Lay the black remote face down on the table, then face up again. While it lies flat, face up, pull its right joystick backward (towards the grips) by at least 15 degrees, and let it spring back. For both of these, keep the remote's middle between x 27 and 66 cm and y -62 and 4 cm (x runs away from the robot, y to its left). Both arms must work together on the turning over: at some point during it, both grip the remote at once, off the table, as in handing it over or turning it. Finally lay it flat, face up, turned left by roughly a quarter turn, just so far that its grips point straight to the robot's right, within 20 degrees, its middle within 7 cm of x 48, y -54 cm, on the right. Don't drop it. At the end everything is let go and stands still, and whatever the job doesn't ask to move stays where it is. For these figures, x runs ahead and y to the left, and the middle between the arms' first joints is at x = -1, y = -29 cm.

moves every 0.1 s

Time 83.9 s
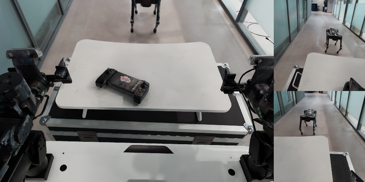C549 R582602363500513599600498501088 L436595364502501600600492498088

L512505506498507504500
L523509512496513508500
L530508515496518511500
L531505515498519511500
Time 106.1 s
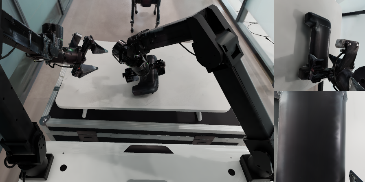C549 R514644397530585543595468499086 L469621394576547545550414506088

R496470496501501509500
R502471498501502518500
R507474502501502523500
R510476504502502525500
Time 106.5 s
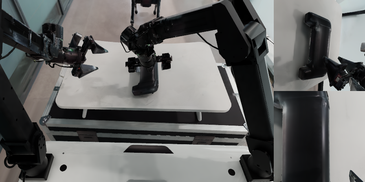C549 R517634396514589544599487495086 L469621394576547545550414506088

R512481504501501522500 L514500498501501506500
R513483505501500520500 L529501496501501512500
R513485504501499517500 L535499495501501514500
R519485505501499517500 L532500499502500514500
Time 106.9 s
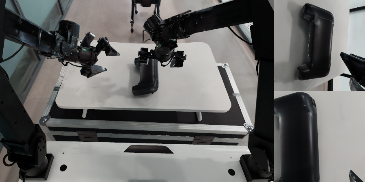C549 R525628396495589544599509492086 L480621392570557543562422503088

R523485506502499518500 L532504500502499515500
R522486507502499517500 L529505500502499514500
R523486507502499516500 L526508501501499514500
R525487507502498516500 L524510503501499514500
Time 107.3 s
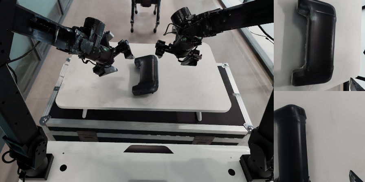C549 R536625398480587545595528489086 L492624392559568543575434501088

R529487508502499516500 L525511503501499515500
R516490506502498512500 L515507502501499510500
R516491505503497511500 L514508503501499510500
R522491505503497512500 L517512506501499512500
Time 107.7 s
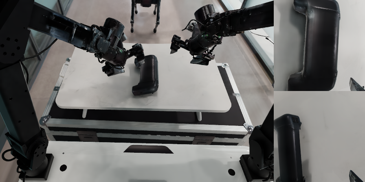C549 R547622400468583546590542487086 L500628393548576544584446500088

R528490507503499512500 L521513504501500512500
R519490506503498510500 L515510503501499509500
R505492502502496507500 L511509505501499509500
R497494501502496504500 L510509506502499508500
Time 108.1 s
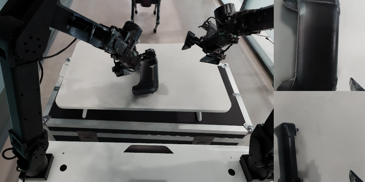C549 R555621402462580547586549486086 L507632394539581544590457499088

R495495500502497502500 L509509504501499507500
R496496501502497502500 L508507503501499506500
R496496501502498502500 L505505504501499505500
R496496501502498502500 L504504504501499504500
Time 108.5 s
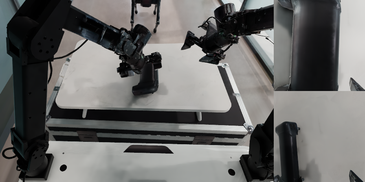C549 R554620402461579547586550487086 L510636395533583544593463498088

R498497501 L504503503501500504500
R498498500 L504503503501500504500
L504503503501499504500
L502502502501499503500
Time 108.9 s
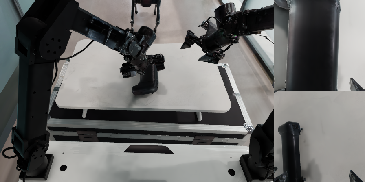C549 R553620402460578548585551489086 L512638395530584545594467498088

hold
L499499502
L499499502
L499498502
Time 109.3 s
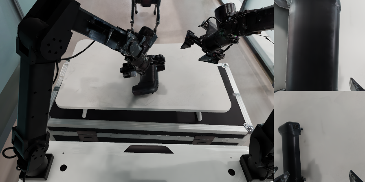C549 R553620402459578548585551489086 L512638395529584545595468498088

L500499502
hold
hold
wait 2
L501505503500502501500
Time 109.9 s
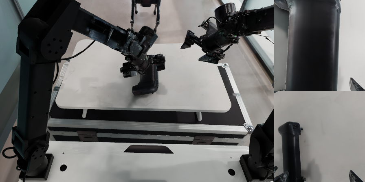C549 R553620402459578548585551489086 L512638396529584545595469498088

L502510506
L504514506500503500500
L506512506
L505506504
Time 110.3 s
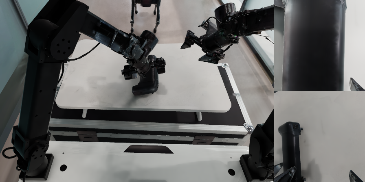C549 R553620402459578548585551489086 L513643397528585544595470497088

L505505503
L505506503
L505507502
L504505502
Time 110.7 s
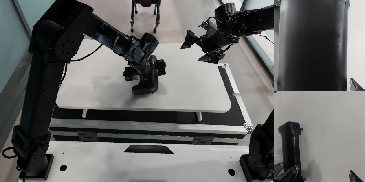C549 R553620402459578548585551489086 L514646398529585544595470497088

L505504502
L505505502
L504506502
L503503502
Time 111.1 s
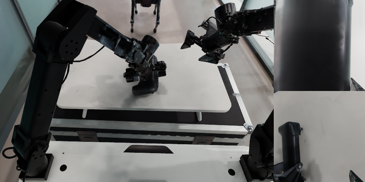C549 R553620402459578548585551489086 L515648399529585544595470497088

L502500502
L502498501501501499460
L502498501501501499460
L501499501501501500460
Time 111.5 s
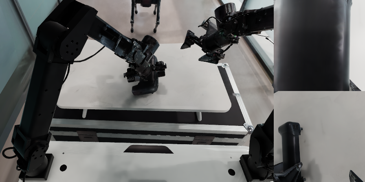C549 R553620402459578548585551489086 L515648399529585544595469496079

L501499500501501500460
L501499501501500499460
hold
hold
